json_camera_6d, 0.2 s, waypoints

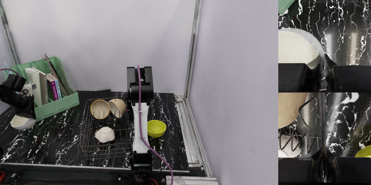R -45 147 1095, -22 77 60, 97 11 21, 3. L -522 119 1008, 15 38 91, 99 -10 -11, 6. Camera 732, 0 -88 -48
{"right": {"position": [-0.045, 0.147, 1.095], "rotation": [-0.095, -0.631, 0.770, 0.971, 0.111, 0.210], "gripper": 0.003}, "left": {"position": [-0.522, 0.119, 1.008], "rotation": [-0.050, -0.917, 0.395, 0.988, -0.104, -0.115], "gripper": 0.006}}

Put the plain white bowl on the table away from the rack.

{"right": {"position": [-0.045, 0.147, 1.095], "rotation": [-0.096, -0.631, 0.769, 0.971, 0.110, 0.211], "gripper": 0.000}, "left": {"position": [-0.560, 0.158, 0.995], "rotation": [0.138, -0.850, 0.509, 0.990, 0.109, -0.087], "gripper": 0.000}}
